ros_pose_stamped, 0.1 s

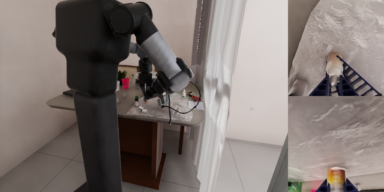R 345 -28 17, 15 63 -76, -97 23 0, 17. L 346 -25 61, 3 3 -100, 70 -71 0, 15. Camera -519 -638 442, 76 55 -35, 59 -81 0
right_pose: {position: {x: 0.3455, y: -0.0278, z: 0.0171}, orientation: {x: -0.583, y: 0.736, z: 0.214, w: 0.269}}
right_gripper: {position: 0.0169}
left_pose: {position: {x: 0.3465, y: -0.0250, z: 0.0609}, orientation: {x: -0.925, y: -0.380, z: -0.020, w: 0.007}}
left_gripper: {position: 0.0151}

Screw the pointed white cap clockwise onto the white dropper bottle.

right_gripper: {position: 0.0000}
left_pose: {position: {x: 0.3464, y: -0.0246, z: 0.0586}, orientation: {x: -0.970, y: -0.244, z: -0.021, w: 0.004}}
left_gripper: {position: 0.0000}
